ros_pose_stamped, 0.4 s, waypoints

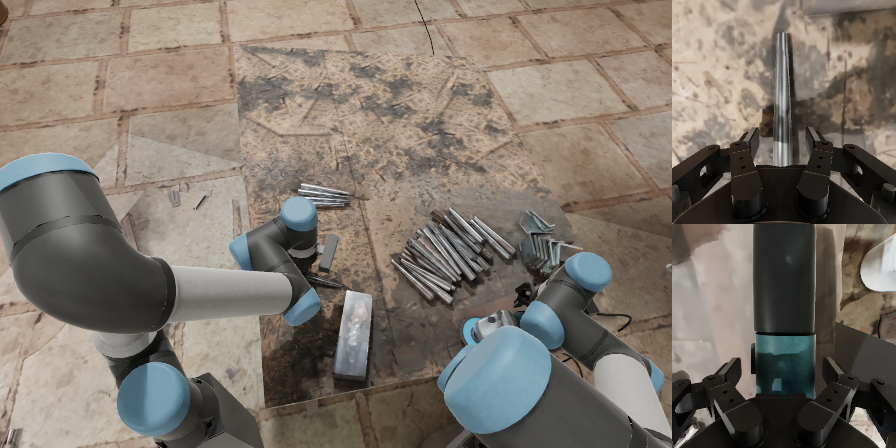R 276 -420 55, 0 0 -100, -96 -28 0, 85. L 364 140 27, 0 0 -100, -99 15 0, 49. Camera -104 37 1010, 54 3 -84, 9 -100 3
right_pose: {position: {x: 0.2763, y: -0.4199, z: 0.0553}, orientation: {x: 0.798, y: -0.602, z: 0.001, w: 0.002}}
right_gripper: {position: 0.0849}
left_pose: {position: {x: 0.3641, y: 0.1395, z: 0.0269}, orientation: {x: 0.650, y: -0.760, z: -0.001, w: 0.000}}
left_gripper: {position: 0.0494}

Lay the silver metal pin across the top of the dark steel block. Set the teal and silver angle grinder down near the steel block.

right_pose: {position: {x: 0.2763, y: -0.4199, z: 0.0493}, orientation: {x: 0.799, y: -0.601, z: 0.002, w: 0.002}}
left_pose: {position: {x: 0.3643, y: 0.1375, z: 0.0229}, orientation: {x: 0.650, y: -0.760, z: 0.000, w: 0.000}}
left_gripper: {position: 0.0490}
